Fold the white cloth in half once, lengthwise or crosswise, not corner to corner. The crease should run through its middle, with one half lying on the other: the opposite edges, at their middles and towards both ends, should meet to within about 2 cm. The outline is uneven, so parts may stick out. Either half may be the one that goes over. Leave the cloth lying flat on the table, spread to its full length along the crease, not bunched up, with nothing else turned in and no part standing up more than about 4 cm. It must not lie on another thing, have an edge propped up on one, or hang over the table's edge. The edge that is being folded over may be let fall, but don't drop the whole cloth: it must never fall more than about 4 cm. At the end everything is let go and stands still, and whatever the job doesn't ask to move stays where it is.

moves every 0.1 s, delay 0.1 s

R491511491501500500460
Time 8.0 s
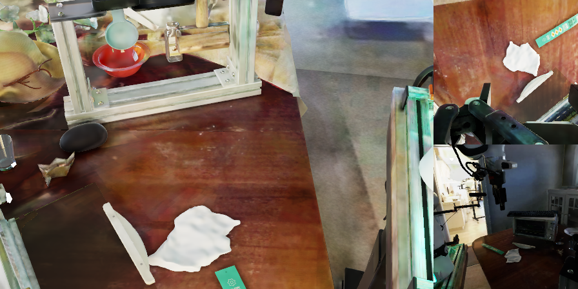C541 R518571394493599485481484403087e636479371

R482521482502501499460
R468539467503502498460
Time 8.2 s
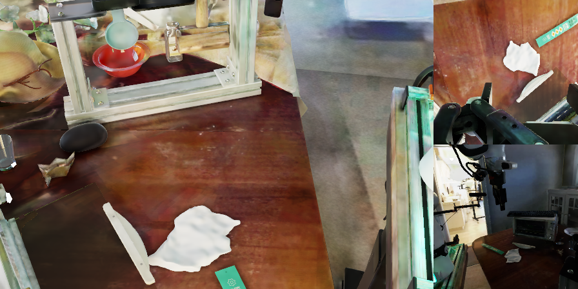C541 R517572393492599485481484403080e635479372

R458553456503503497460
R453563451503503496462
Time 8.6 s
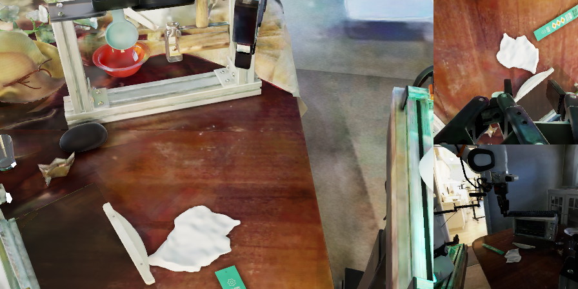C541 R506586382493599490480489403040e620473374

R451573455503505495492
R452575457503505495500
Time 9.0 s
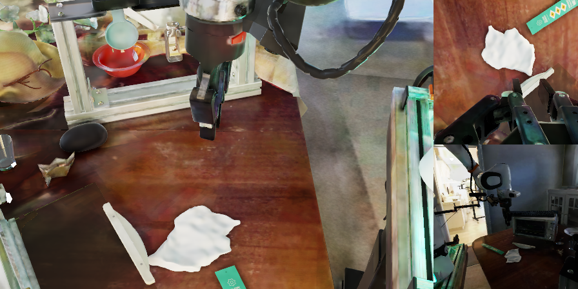C541 R494607370495600495477494403027e592471375

R458587467503504496500
R463591471503504496500
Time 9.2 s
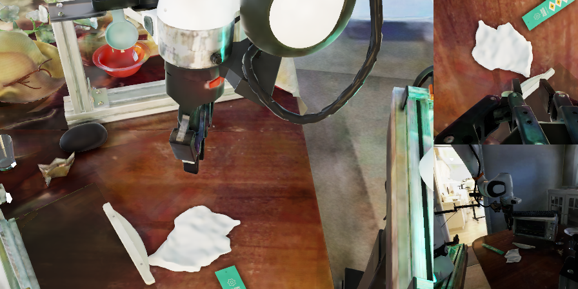C541 R489618365497600497475496403027e576474376

R467594475503504497500
R473588483502503498500
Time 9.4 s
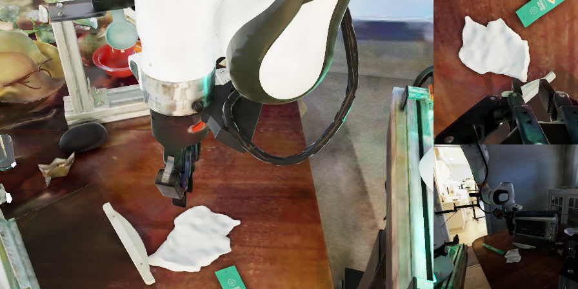C541 R485631360499600498474498403027e562480376

R478581489502502499500
R483563495
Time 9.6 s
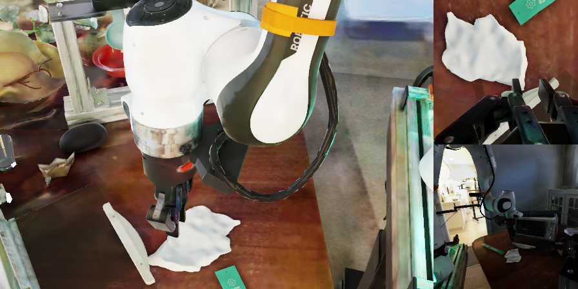C541 R482644357500600499473499404027e550487375

R487548498
R489527500
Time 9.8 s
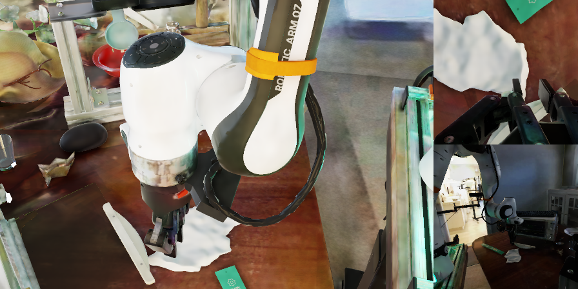C541 R481654357500600499473499404027e542494374

R491513501
R492503501
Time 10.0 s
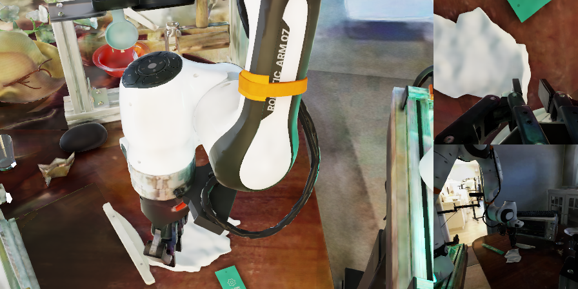C541 R480658356501600499472499404027e539498373

R494499501
R495499501
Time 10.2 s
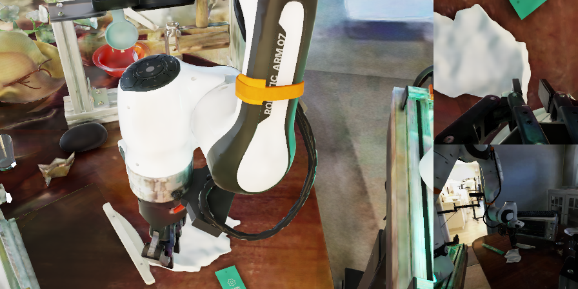C541 R479659356500600499472499404027e538498373

R497500502
R498500501
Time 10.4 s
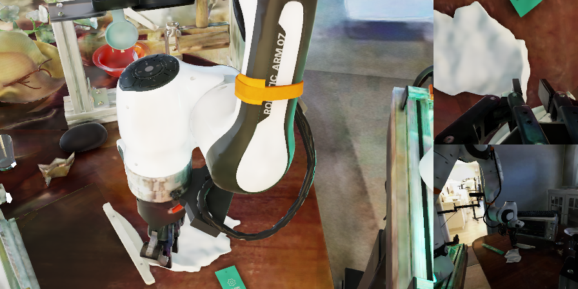C541 R479659356500600499472499404027e538498373

hold
hold
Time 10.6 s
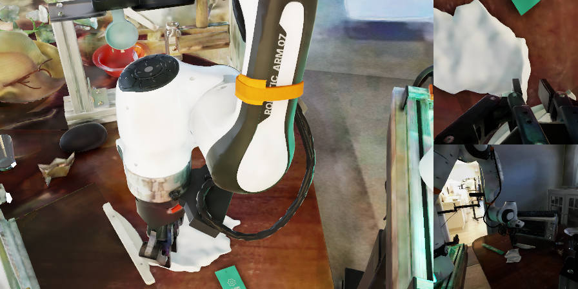C541 R479658356500600500472500404027e538498372

hold
hold
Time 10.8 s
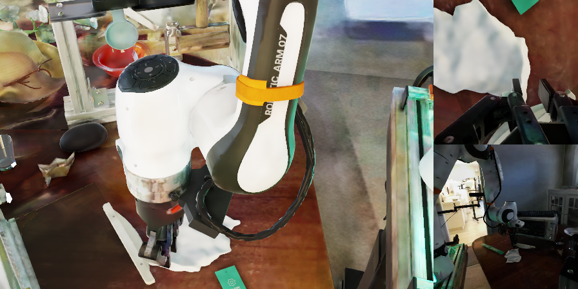C541 R478658356499600500472500404027e538498372

hold
R499503501
R498506502
R497506502
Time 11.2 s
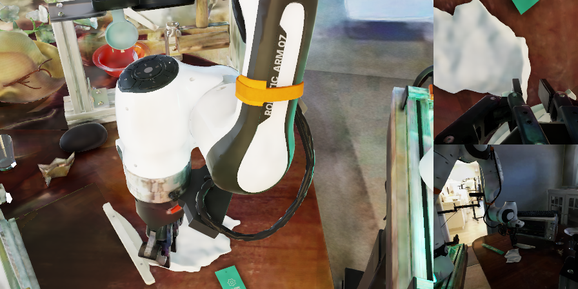C541 R478659357499600500472500404027e538499372

R498508501
R499509500
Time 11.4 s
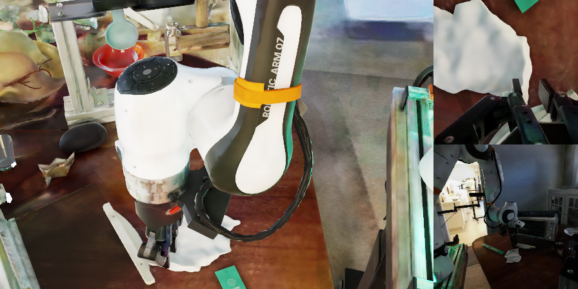C541 R478660357500600500472500404027e537499372

R499510500
R500500500
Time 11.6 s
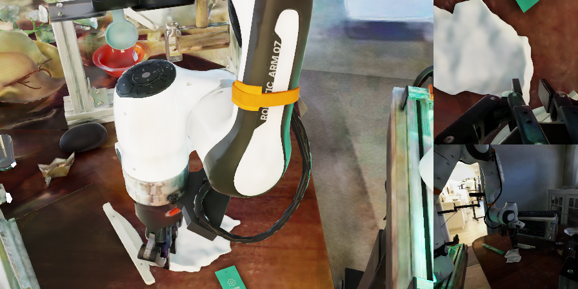C541 R478661357500600501472501404027e537500372

R500500500
hold
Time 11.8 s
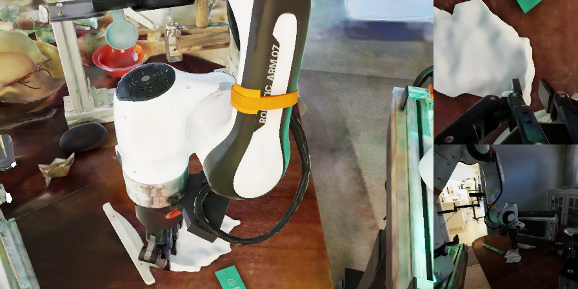C541 R478662357501600501472501404027e536501372

hold
R499501498
R498503497
R497504496
R497506497
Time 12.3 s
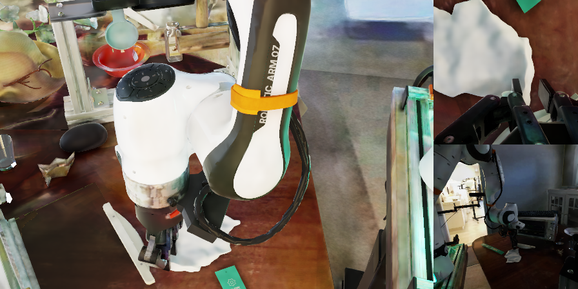C541 R478662357501600501472501404027e536501372

R497508498
R498509499
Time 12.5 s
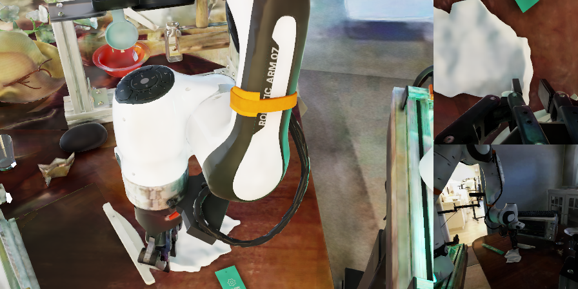C541 R478662357501600501472501404027e536501372

R498510499
R498510498
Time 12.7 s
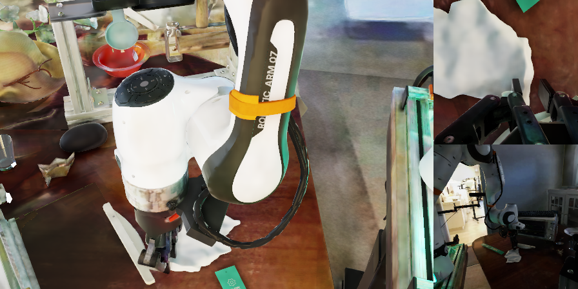C541 R478663357501600501472501404027e535502371

R498510498
R498510498
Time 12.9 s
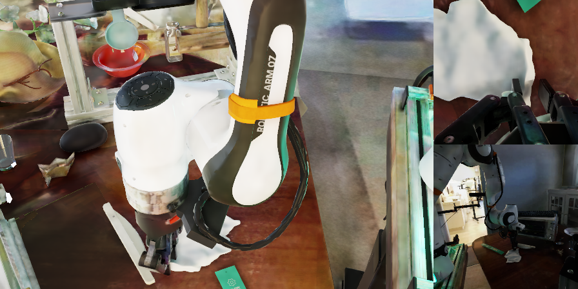C541 R478664357501600501472501404027e535503371

R500500500500500500500
hold
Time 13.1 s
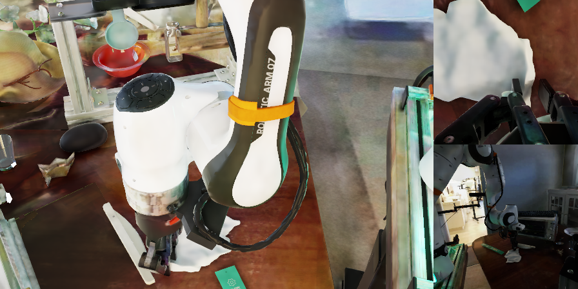C541 R478665357501600501472501404027e534503371

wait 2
R501498500
R501496500499500501500
R501496500499500501472
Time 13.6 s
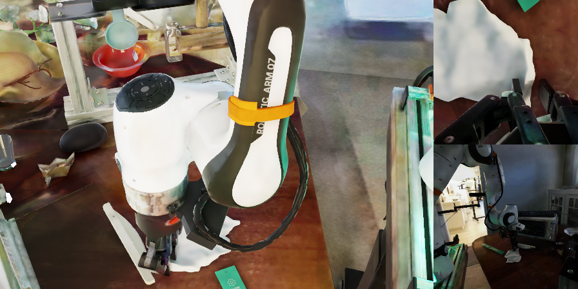C541 R478665357501600501472501404027e534503371

R501496500499500501472
R501496500499500500475
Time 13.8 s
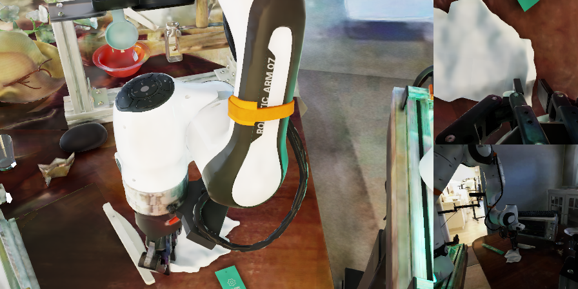C541 R478664357500600501472501404019e534503371

R502497499499500500485
R503497499499500500491
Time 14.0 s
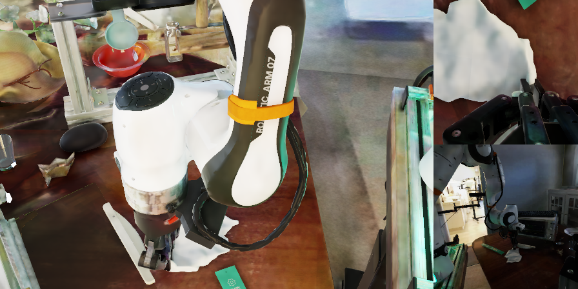C541 R477664357500600501472501404009e534503371

R503497500499500500491
R503497499499500500491
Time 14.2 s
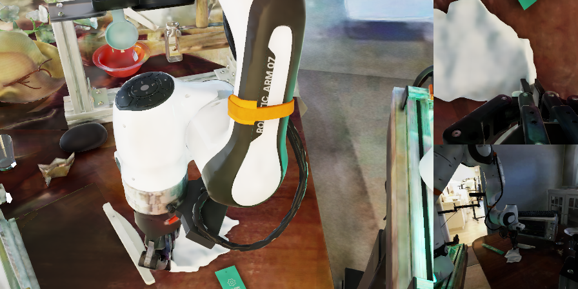C541 R478664357500600501472501404009e534503371

R502497499
R501497499
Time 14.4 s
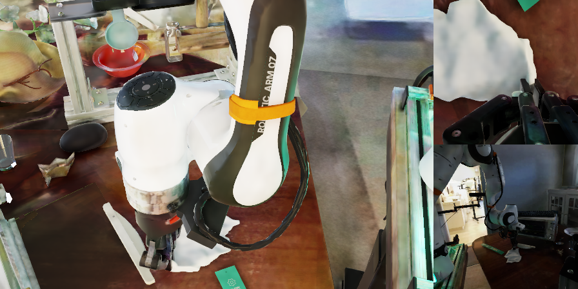C541 R478664357500600501472501404009e535503371

R500498500
hold
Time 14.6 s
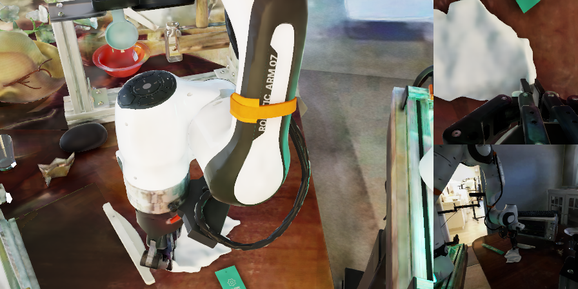C541 R478664357500600500472500404009e535502371

hold
hold
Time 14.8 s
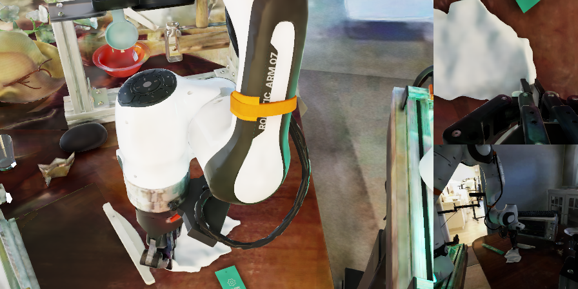C541 R478663357500600500472500404009e535502372

hold
hold
hold
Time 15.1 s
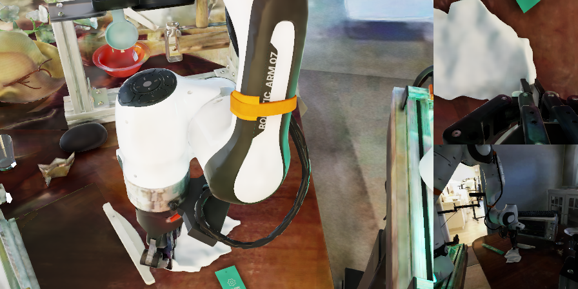C541 R478663357500600500472500404009e535502372

hold
R502500505
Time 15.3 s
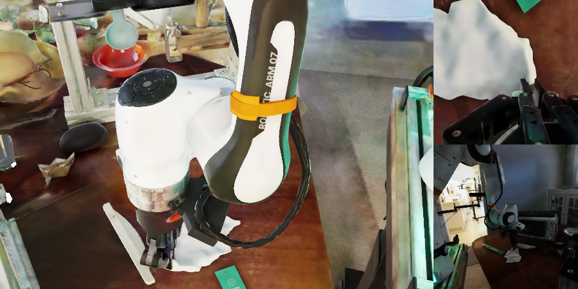C541 R478663357500600500472500404009e535502372

R505499511500499500491
R507497517500498501491
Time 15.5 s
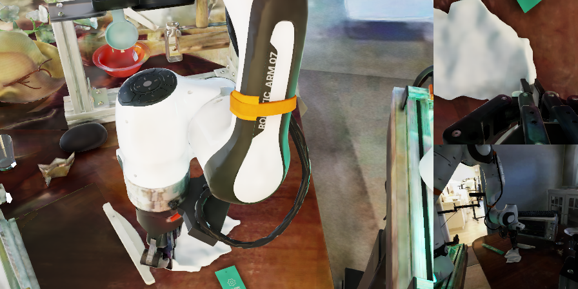C541 R478663357500600500472500404009e535502372

R509494522501498502491
R508484520499498505491
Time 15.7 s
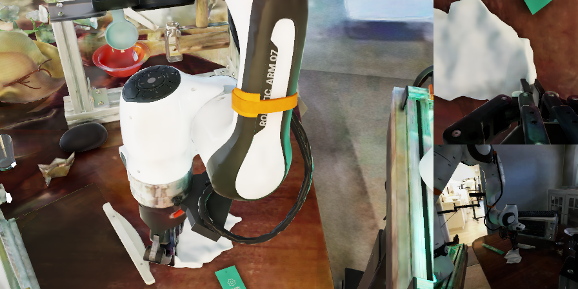C541 R479663359500600500473500404009e535502373

R507475516496499508491
R506463514490501512491
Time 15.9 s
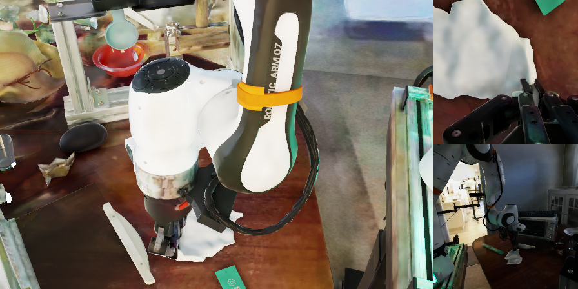C541 R480662362497600499474498404009e536500375

R507454513485502515491
R510458518482503513491
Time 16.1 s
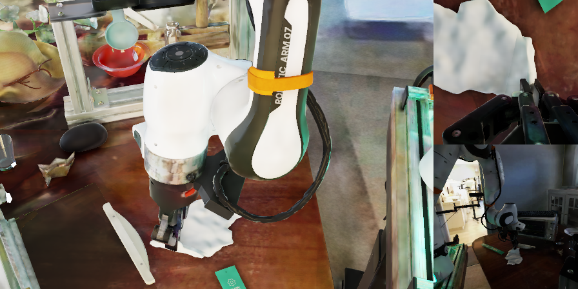C541 R480657363490599493473491404009e539497380

R511466520484502511491
R511475520484501509491
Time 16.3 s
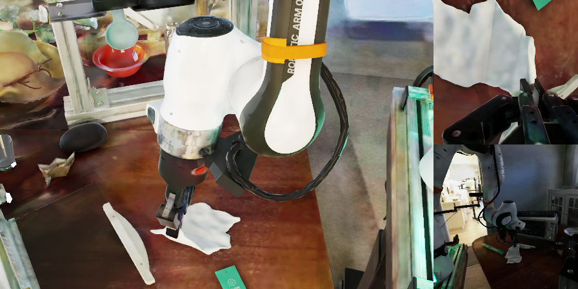C541 R481651365483597484473480406009e543494390

R508481514485501508491
R508489515483500507491
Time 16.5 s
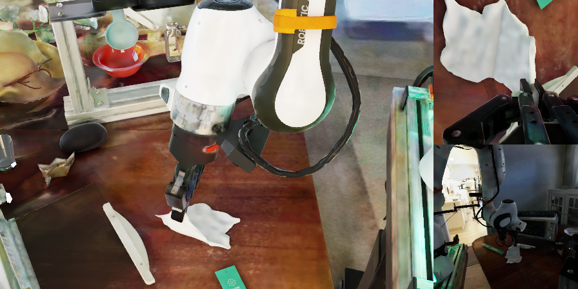C541 R483647369478595478473472408009e548493402

R504495511484499507491
R504501515480499508491
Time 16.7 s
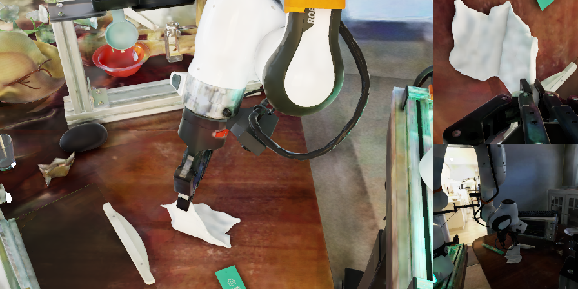C541 R485645373475593471474465410009e553494412

R500502511482500507491
R502508516479500508491
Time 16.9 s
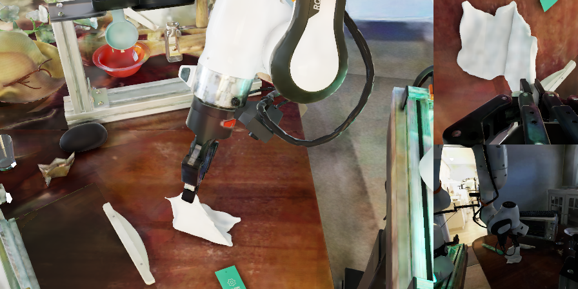C541 R486644375473590467475460412009e557496421

R503514520477499508491
R505514529479499507491
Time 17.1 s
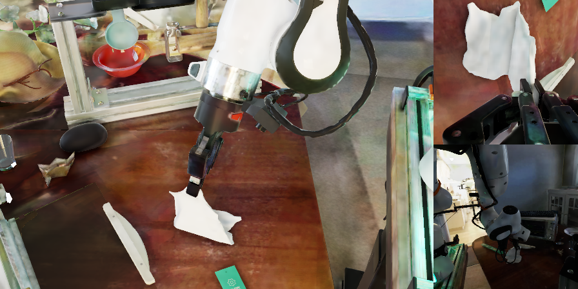C541 R489645380469585458477450417009e567505436

R504511538482500507491
R504507543488500506540
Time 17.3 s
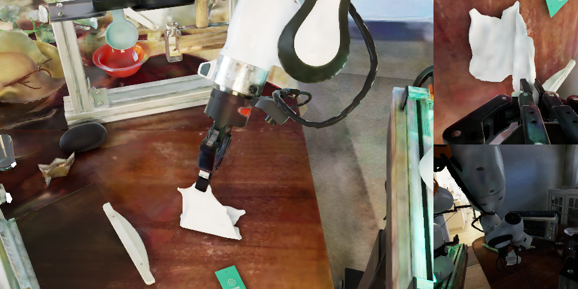C541 R492647385468580450478442421009e579514447

R505504544492500504540
R504496537500500501540
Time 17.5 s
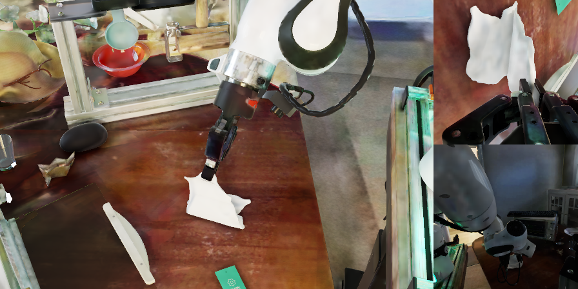C541 R494648393464576446480437425014e592521454

R503488530506500498540
R512475516512500494532
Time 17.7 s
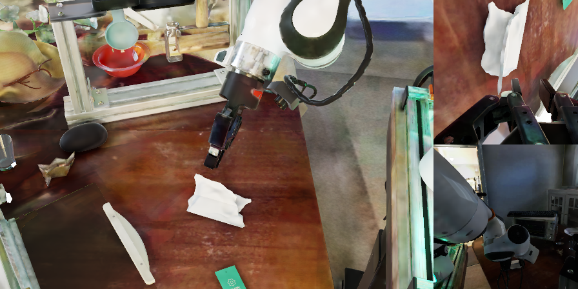C541 R495647399462574445480435426033e600524455

R523465505517500491524
R526472501516500490514
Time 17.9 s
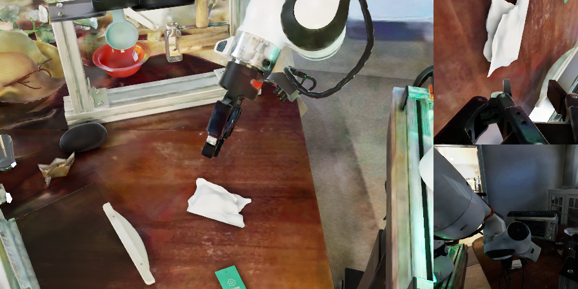C541 R495643401461576447480437424051e602520453

R524485504513501491505
R518497507509502493500
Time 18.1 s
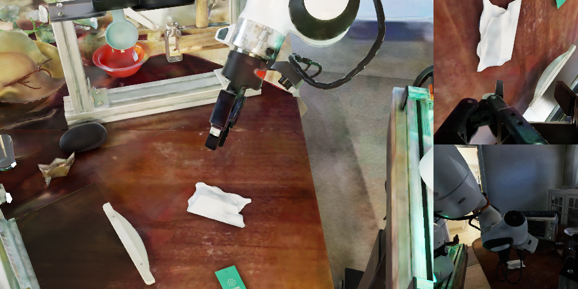C541 R498637400464580452480443421061e601511449

R509501508505503495500
R503501507503503497500
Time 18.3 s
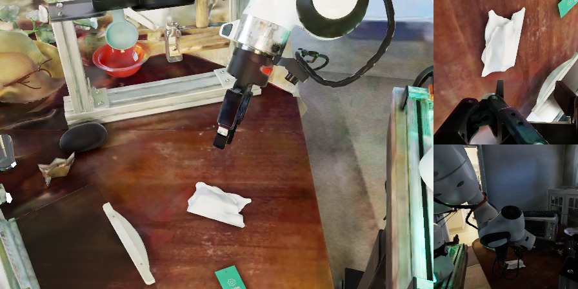C541 R501637400467583455479447418061e600505446

R499501506502503498500
R499500505502502499500
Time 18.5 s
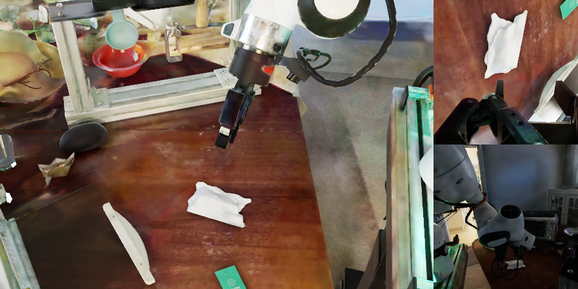C541 R501637401468584456477448418061e600504445

R499501503
hold
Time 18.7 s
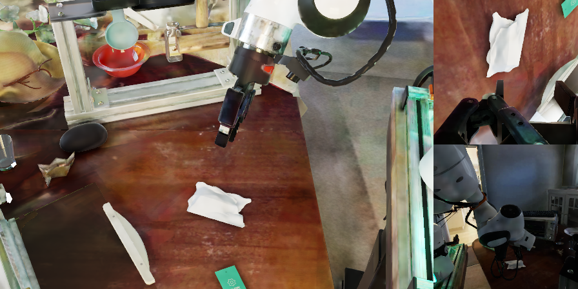C541 R501637401467584457476448418061e600504444

hold
hold
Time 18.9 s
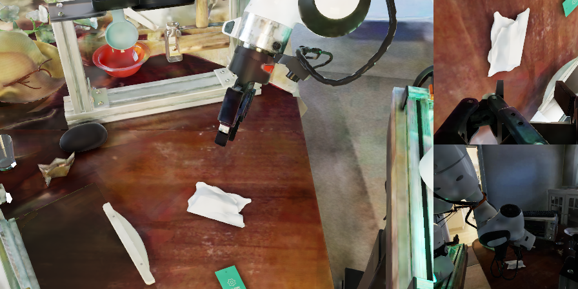C541 R501637402467584457475449418061e599503444

hold
hold
